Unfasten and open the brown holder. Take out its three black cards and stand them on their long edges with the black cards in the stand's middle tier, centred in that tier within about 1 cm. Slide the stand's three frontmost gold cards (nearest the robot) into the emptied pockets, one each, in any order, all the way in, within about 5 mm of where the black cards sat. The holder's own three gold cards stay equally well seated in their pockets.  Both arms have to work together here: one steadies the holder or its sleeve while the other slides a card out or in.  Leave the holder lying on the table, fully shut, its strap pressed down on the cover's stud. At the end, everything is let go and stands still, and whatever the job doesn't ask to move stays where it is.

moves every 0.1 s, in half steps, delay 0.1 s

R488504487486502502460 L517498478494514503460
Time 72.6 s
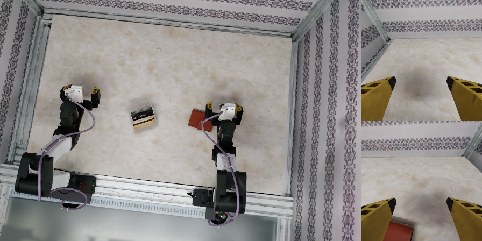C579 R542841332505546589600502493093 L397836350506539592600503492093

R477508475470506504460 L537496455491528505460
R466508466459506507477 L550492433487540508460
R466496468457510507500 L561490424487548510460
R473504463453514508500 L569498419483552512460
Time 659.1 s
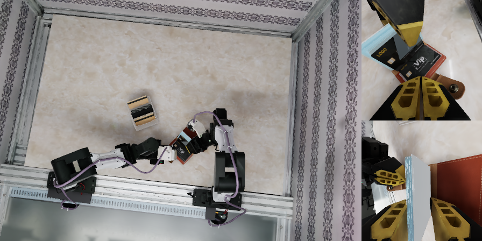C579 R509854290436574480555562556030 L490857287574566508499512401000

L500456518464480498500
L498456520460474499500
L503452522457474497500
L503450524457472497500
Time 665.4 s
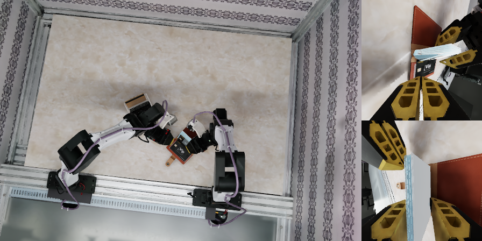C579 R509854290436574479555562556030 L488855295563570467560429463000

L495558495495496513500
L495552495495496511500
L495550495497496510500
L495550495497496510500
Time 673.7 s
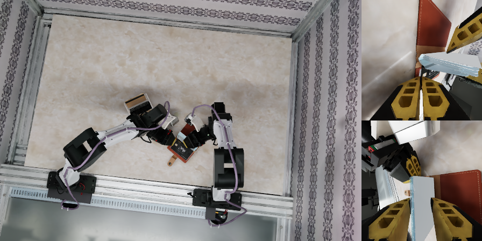C579 R506850295432570478551566555034 L490860295562571467562430464000

R505506495 L490512497
R503504496 L490512497
R503504496 L490512497
R508492499507502489500 L490512497499500506500
R510480501516502482500 L490512497
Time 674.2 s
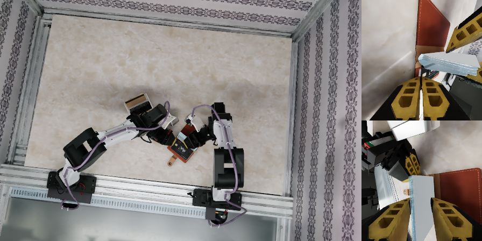C579 R506850295433571478552566555034 L490860295562571467561430464000

R514468502525502473500 L490512497499500506500
R511454511533502472500 L490512497499500506500
R502446518537500473500 L490512497
R494444519537500475500 L490510497
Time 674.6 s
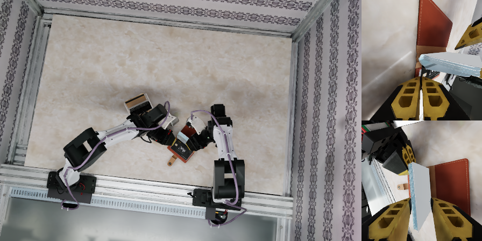C579 R510848294447583484561551561034 L490860295562571467562430464000

R490446515537500475500 L490510497
R488446516537502475500 L490510497
R482458516534502478500 L490510497
R476468517530502480500 L490510497
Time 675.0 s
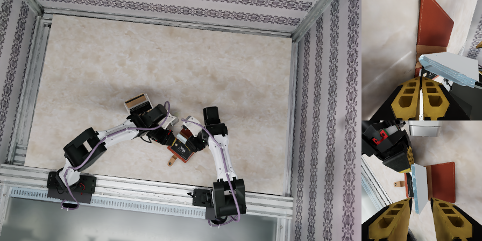C579 R511842294464593495566529569034 L490860295562571467562430464000

R472478517526502485500 L490510497
R474480519524504495500 L490510497
R477478525523506505500 L490510497
R475474529522506512500 L490510497
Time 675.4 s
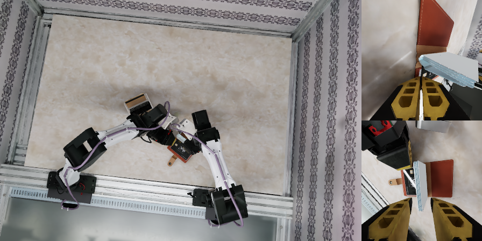C579 R511842292478598499568516571034 L490860295562571467562430464000

R471472530520504516500 L490510497
R469472528520502516500 L490510497
R467472528520500518500 L490510497
R469474526518498516500 L490510497
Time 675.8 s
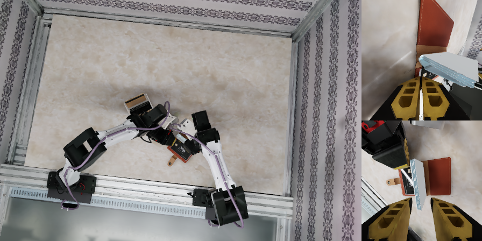C579 R511842292480598501570514570034 L490860295562571467562430464000

R474482519512498515500 L490510497
R479490513507498511500 L490510497
R485494508503498508500 L490510497
R490496503 L490510497
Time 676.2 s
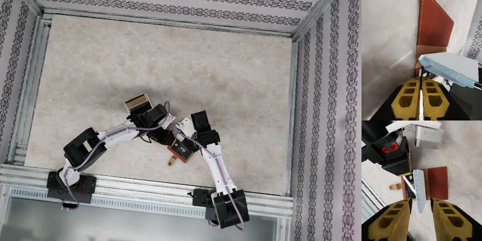C579 R508840295475597507569513571034 L490860295562571467562430464000

R496498500 L490510497
L490510497
L490510497
L490510497
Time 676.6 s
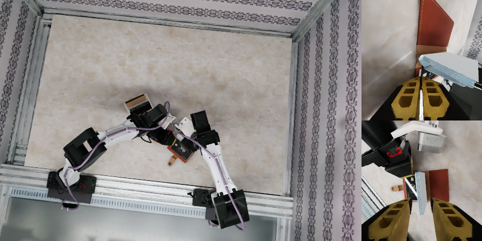C579 R507839295473596507569514571034 L490860295562571467562430464000

R500502502500500500495 L490510497
R498504504500500500495 L490510497
R497508506500500500494 L492510497
R495510507500500500494 L490510497
R495510505500500500494 L490510497
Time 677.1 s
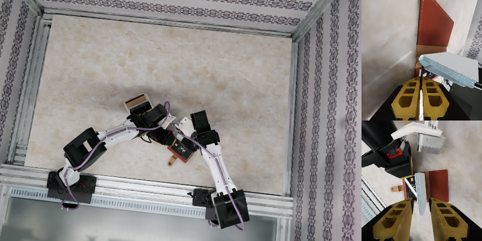C579 R507839295473596508569514571026 L490860295562571467562430464000

R496510502498500498494 L490510497
R500512500496502498494 L490510497
R500512500496502498494 L490510497
R502512500496502498494 L490510497
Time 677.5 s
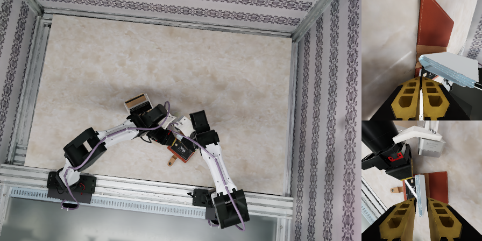C579 R507839296472596509568513572018 L490860295562571467562430464000

R502512500496502498494 L490510497
R502512498496500498495 L490510497
R502508498498500498495 L490510497
R502504498498500498495 L490510497
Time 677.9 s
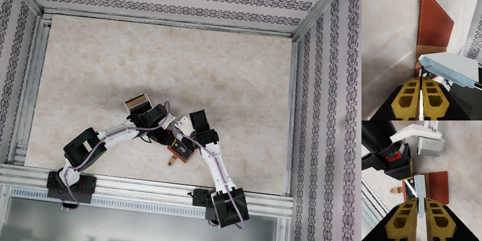C579 R507840296473596508569514571008 L490860295562571467562430464000

R502504498500500498495 L490510497
L490510497
L490510497
L490510497
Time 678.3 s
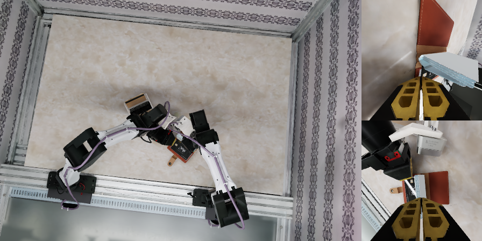C579 R506840296473596507569514571000 L490860295562571467562430464000

L490510497
L490510497
R498502498501496494511 L490510497
R494502497505494487511 L490510497
R491504495506490483508 L490510497
R494504497508490481500 L490510497
